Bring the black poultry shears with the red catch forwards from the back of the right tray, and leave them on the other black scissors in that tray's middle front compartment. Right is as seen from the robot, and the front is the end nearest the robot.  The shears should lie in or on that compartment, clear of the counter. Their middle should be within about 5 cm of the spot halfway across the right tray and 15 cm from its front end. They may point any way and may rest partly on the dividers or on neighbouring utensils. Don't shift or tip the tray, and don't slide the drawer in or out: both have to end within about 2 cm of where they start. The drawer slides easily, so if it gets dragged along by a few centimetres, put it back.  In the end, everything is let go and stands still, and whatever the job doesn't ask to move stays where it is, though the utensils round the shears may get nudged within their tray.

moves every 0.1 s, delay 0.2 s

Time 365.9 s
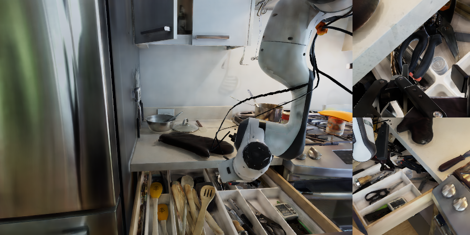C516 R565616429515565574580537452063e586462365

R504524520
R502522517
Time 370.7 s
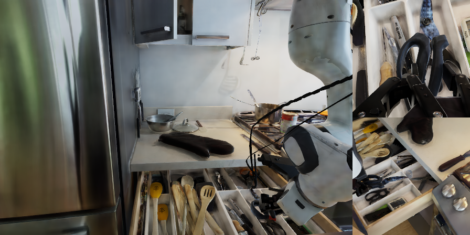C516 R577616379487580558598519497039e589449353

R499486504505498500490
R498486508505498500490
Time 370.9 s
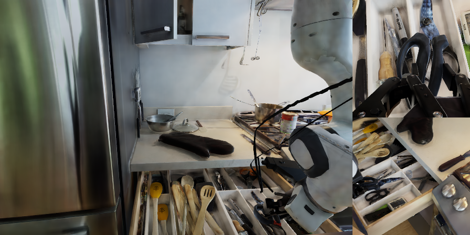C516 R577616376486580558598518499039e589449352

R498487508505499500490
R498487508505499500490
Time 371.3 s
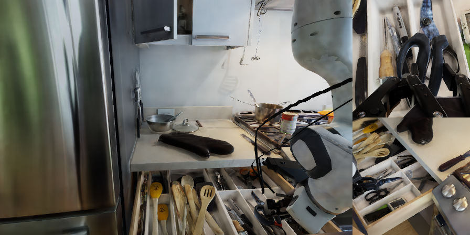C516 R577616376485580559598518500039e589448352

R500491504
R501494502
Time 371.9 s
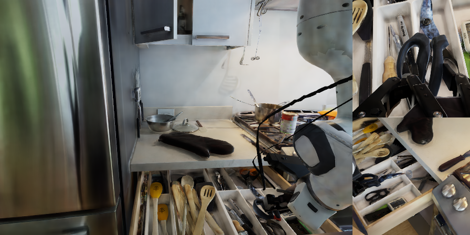C516 R577612378484577561598519502039e591446349

R500503500
R500503500
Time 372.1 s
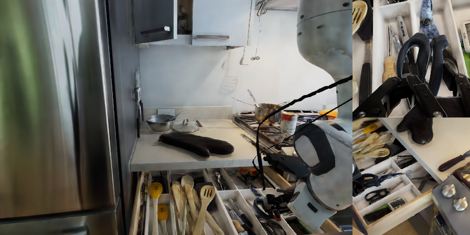C516 R577612378484577561598519502039e591446349

R500503500
R500503500
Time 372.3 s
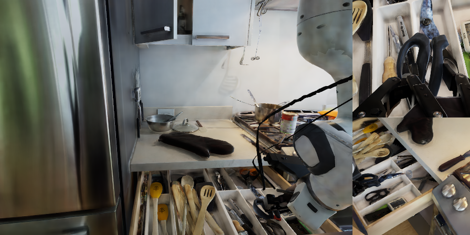C516 R577612378485577561598518501039e591446349

R500503500
R500503500
R500503500
R500503500
R499502501
R499502501
R499501501
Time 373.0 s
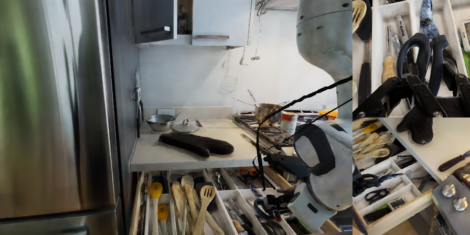C516 R577612378485577561598518501039e590446349

hold
hold
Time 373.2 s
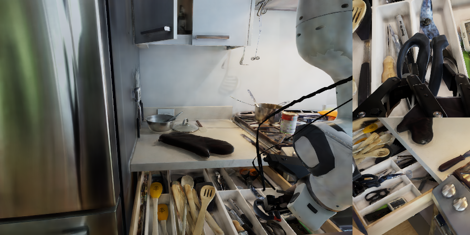C516 R577613378485577561598518501039e590446350

hold
hold
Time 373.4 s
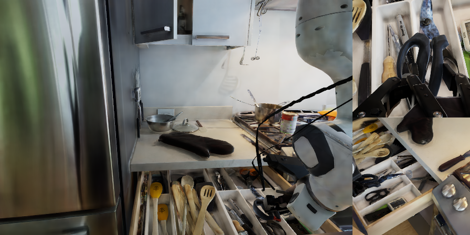C516 R576613378485578561598518501039e590447350

R503508499496502500490
R506517497492503501490
R507523497490505501490
R508527497488506502490
R506525498489505502490
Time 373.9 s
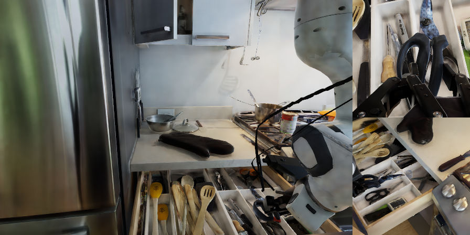C516 R577615378486579560598518499039e590448352

R504521498490504502490
R503516498493503502490
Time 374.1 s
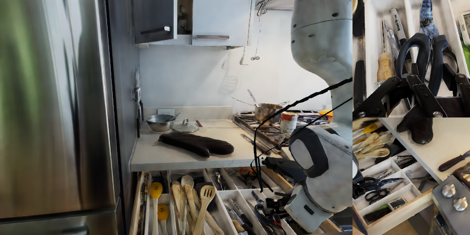C516 R578618378487581557598518496039e589450354

R502511497494502502490
R502507497495501502490
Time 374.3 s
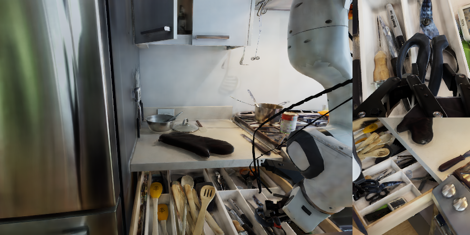C516 R578621378488583555598518494039e589452357

R502504497496501502490
R502502498496500502490
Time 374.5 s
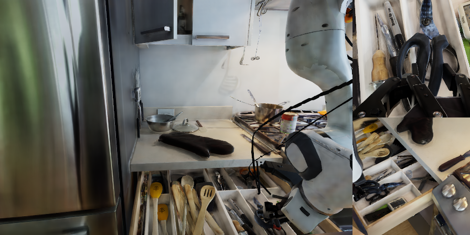C516 R578622378488583554598518494039e589453358

R502502498496500502490
R502502498496500502490
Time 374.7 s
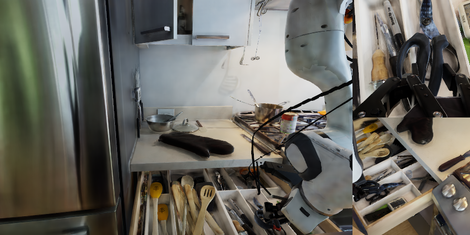C516 R578622378488583554598518494039e589453358

R502502498497501501490
R501501498
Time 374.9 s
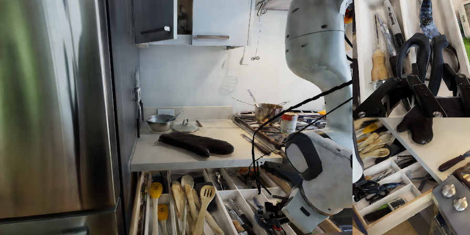C516 R578622378487583553598520494039e589453358

R500501498
R500501498
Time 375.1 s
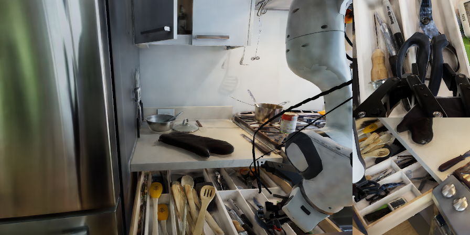C516 R579622378487584552598520493039e589453358

R500500498
hold
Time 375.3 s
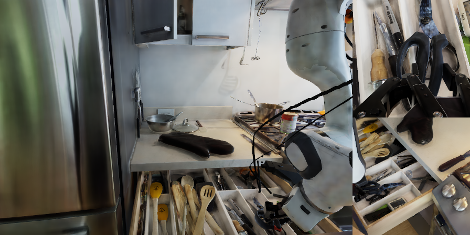C516 R579622377487584552598520492039e589453358

hold
hold
hold
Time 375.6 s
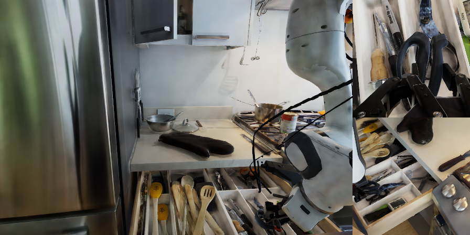C516 R579622377487584552598520492039e589453358

hold
R500500499500499500514
R500499499500499500512
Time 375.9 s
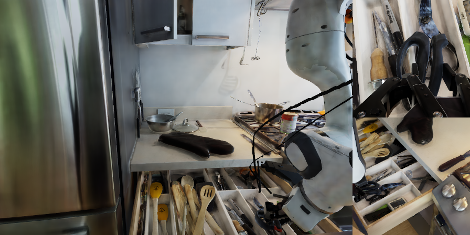C516 R579622377487585552598520492039e589453358

R500492497500499500512
R501484496500500500505
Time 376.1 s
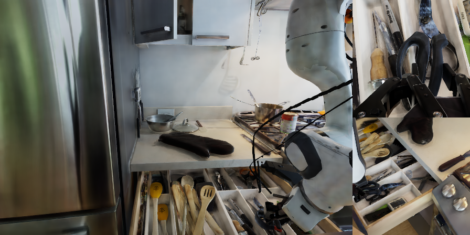C516 R579622377487585552598520493045e589453358

R502468493
R503451490
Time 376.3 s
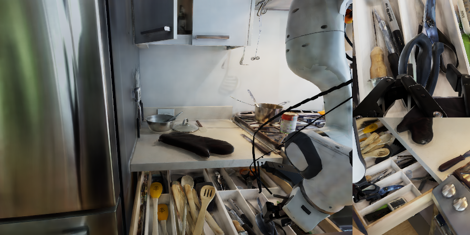C516 R579622376487585550598519492051e590453358

R499435499503500501500
R496424509504500501500
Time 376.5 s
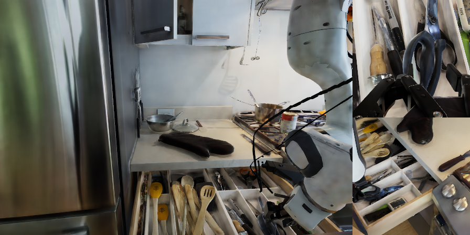C516 R579620374487586548598519492051e591450355

R492426520505500500500
R492433528506500500500
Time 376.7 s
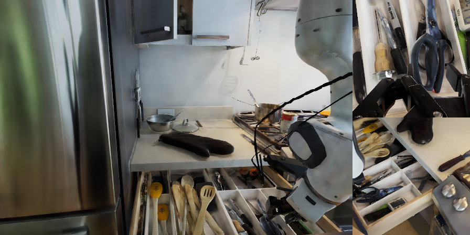C516 R578612374486587547598520492051e596443348

R497453523506501500500
R503471514504501499500
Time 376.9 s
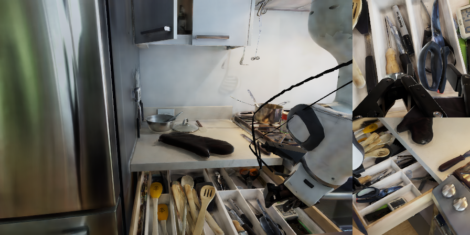C516 R575602377485586548598520493051e601438340

R507486506503501498500
R508494503502501498500
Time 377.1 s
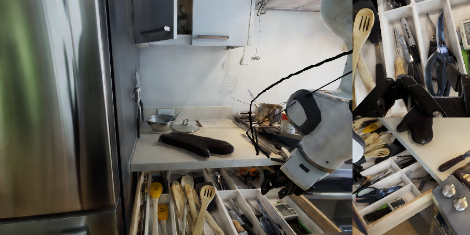C516 R574597380484585550597522494051e604435335

R508496502502502498500
R507496503502502498500
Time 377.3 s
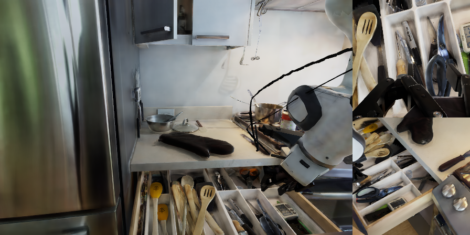C516 R574596380484585550598521494051e605434334

R506495504
R504495504
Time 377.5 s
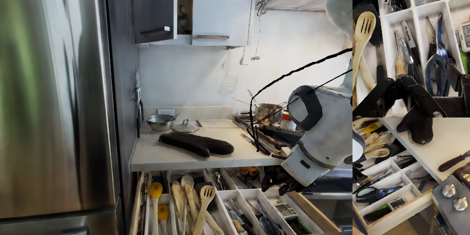C516 R575596380486585550598520493051e605434333

R502496503
R501497502
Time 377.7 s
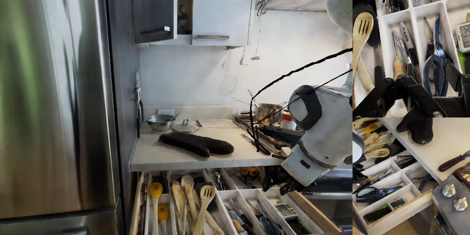C516 R576596380487585551598520493051e606434333

hold
hold
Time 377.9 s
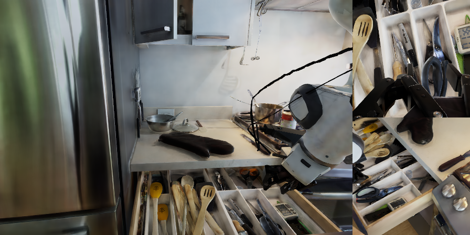C516 R576595381487585551598520493051e606434332

hold
hold
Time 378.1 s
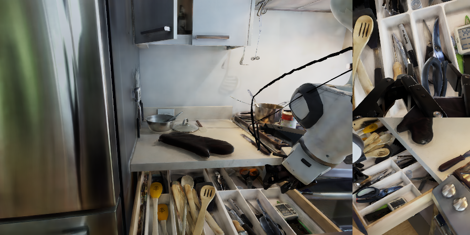C516 R576595381487585552598520493051e606433332

hold
hold
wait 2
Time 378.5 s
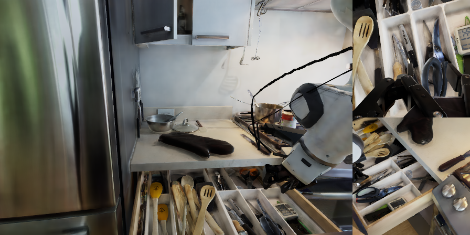C516 R576595381487584552598520493051e606433332

R499502500
R499502499
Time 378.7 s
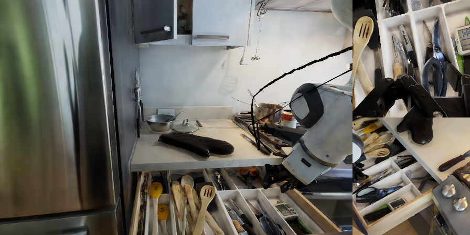C516 R576595381487584552598520493051e606433332

R499502499
R499502499
R499502499
R499502499
R499502499
R499502499
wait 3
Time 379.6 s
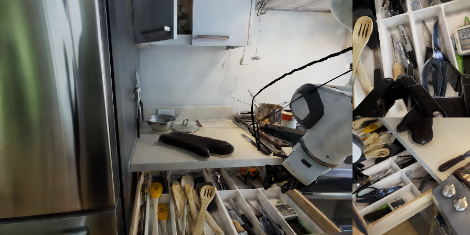C516 R577595381487584552598520493051e606434332

R498500501
R498499501
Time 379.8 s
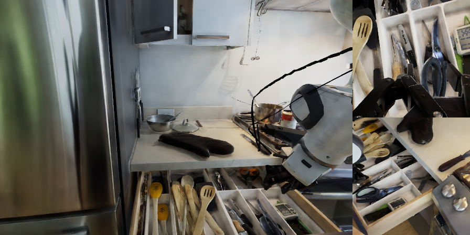C516 R577595381487585552598519493051e606434332

R498499501
R498499501
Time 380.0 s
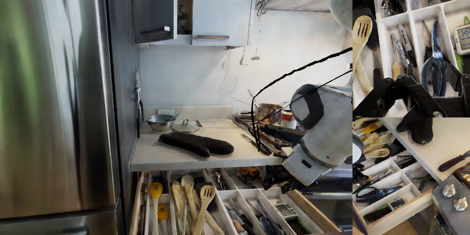C516 R577595381487585552598519493051e606434332

R498499501
hold
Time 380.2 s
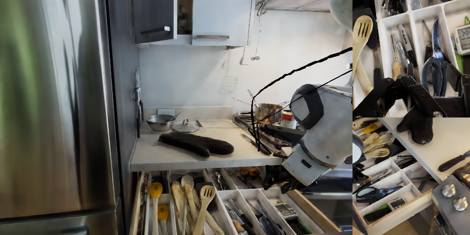C516 R577595381487584552598519493051e606434332

done
